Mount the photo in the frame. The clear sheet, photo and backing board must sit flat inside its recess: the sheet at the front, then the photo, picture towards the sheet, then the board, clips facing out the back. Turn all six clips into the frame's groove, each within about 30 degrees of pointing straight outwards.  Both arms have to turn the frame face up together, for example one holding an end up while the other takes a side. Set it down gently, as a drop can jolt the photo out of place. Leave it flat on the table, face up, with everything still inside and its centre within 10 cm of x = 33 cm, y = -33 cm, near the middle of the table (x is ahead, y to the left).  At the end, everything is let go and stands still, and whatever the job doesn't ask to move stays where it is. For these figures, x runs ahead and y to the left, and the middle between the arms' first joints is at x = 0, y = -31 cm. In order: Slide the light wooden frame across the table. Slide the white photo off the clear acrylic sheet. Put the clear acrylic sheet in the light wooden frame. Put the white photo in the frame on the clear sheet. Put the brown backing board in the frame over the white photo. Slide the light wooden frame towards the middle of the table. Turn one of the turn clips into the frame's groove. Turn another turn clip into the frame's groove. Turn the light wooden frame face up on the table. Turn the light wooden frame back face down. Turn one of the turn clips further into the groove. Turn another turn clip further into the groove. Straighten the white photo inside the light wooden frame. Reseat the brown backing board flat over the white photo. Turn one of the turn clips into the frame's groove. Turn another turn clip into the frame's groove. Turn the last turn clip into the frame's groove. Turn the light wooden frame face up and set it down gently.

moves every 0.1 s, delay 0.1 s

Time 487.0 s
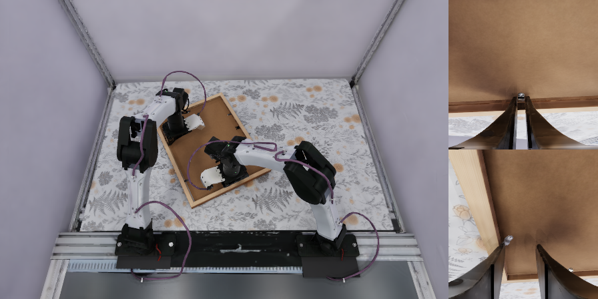C561 R510736353498600504455496589036 L443738392496600497541499409007

R504472499497500497500 L504501504503501497493
R503477500 L504501504503501497493
R500483503 L503501504503501496493
R496485507502500502500 L504501504503501496493
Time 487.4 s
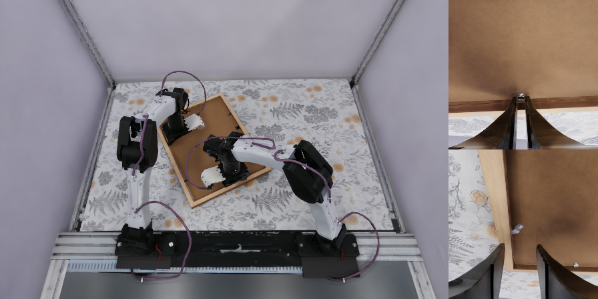C561 R513733351504600498455503589036 L443738392496600497541499409007

R498487502503500504500 L504501504503501496493
R501489495504500505500 L503501504503501497493
R501490495504500505500 L504501504503501497493
R500490497504500505500 L503501504503501497493
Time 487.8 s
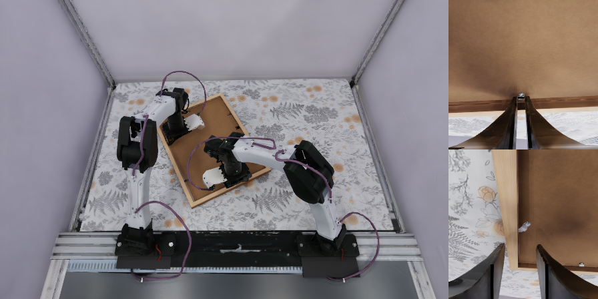C561 R515733349505600497455505589036 L443738392496600497541499409007

R492490503505500505500 L504501504503501496493
R491492505504500505500 L504501504503501496493
R492492504504500504500 L504501504503501496493
R492492504504500504500 L503501504503501497493
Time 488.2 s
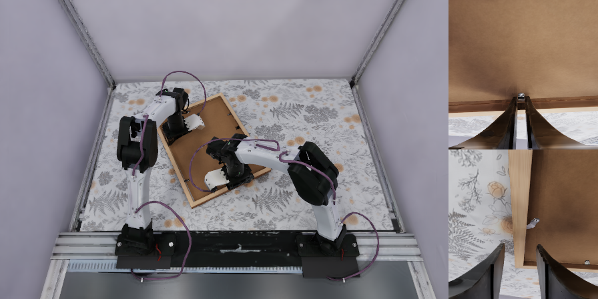C561 R515732348504600498455504589036 L443738392496600497541499409007

R493492504504500504500 L504501504503501497493
R494493503503500503500 L503501504503501497493
R497496503 L503501504503501496493
L504501504503501496493
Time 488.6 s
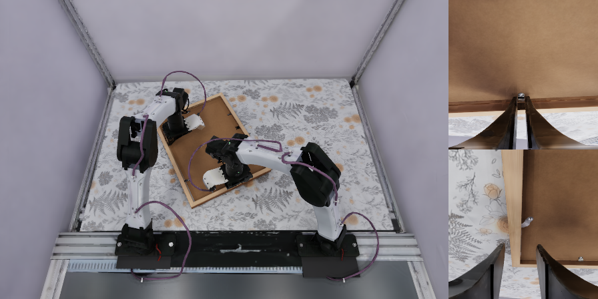C561 R513730349500600501455499589036 L443738392496600497541499409007

L504501504503501496493
L504501504503501497493
L504501504503501497493
R499504497500501500500 L503501504503501496493
R498507494500503500500 L503501504503501496493
R498507493 L504501504503501497493
R500507494 L504501504503501497493
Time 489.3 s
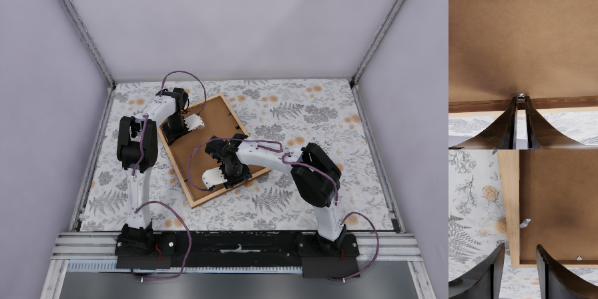C561 R512730348499600501456498590036 L443738392496600497541499409007

R502512496 L504501504503501496493
R502518498 L504501504503501496493
R503524498 L503501504503501497493
R502528499 L504501504503501497493
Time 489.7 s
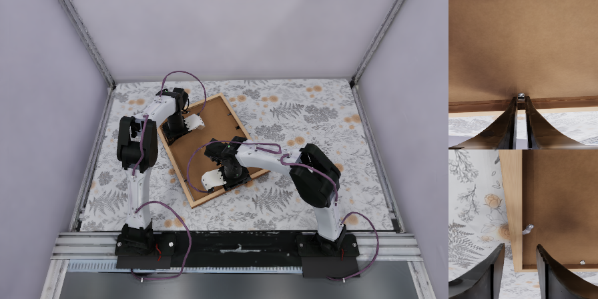C561 R512733348499600502457498590036 L443738392496600497541499409007

R502523499 L504501504503501496493
R502519499 L504501504503501496493
R502516499498500497500 L504501504503501497493
R503515498498500497500 L504501504503501497493
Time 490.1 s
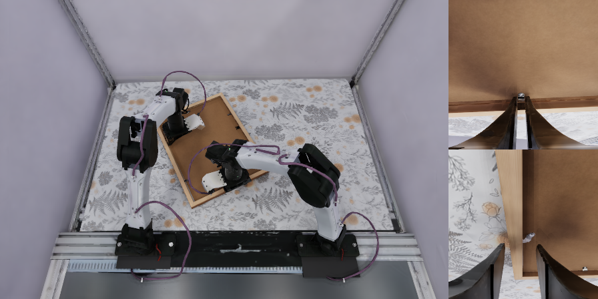C561 R512735348497600502457497590036 L443738392496600497541499409007

R504514497498500496500 L504501504503501496493
R504512497498500497500 L503501504503501496493
R504507498 L503501504503501497493
R503505499 L504501504503501497493
